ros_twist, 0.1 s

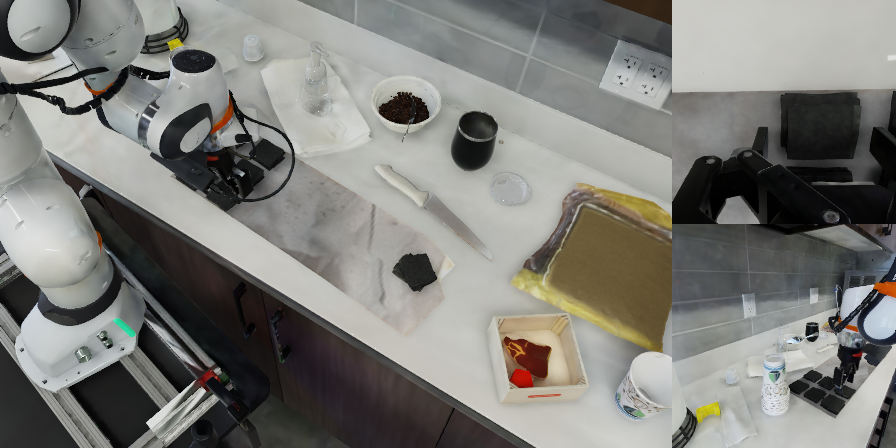R 329 60 22, 0 0 -100, -14 99 0, 77. Camera -50 -661 1043, 39 41 -82, 72 -69 0

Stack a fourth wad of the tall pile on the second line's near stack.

twist: {linear: {x: 0.055, y: -0.137, z: 0.027}, angular: {x: 0.01, y: 0.00, z: -0.22}}
gripper: {position: 0.077}
